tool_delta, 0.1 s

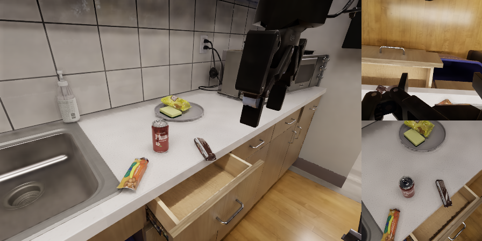R 119 99 230, -3 100 -2, -69 -4 -72, 87. Camera 545, 1 42 91, 100 -2 0

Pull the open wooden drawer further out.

R472474536502499501500
